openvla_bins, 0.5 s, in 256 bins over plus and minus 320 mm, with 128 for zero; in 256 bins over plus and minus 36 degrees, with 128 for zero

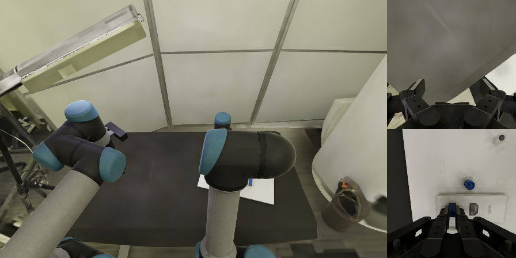R 144 150 1142, 2 69 72, 96 18 -20, 9. L -303 143 771, 4 67 74, 78 44 -44, 85. Camera 970, -2 -69 -72

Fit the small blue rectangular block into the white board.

128 128 128 128 127 127 71 128 128 128 128 128 128 255
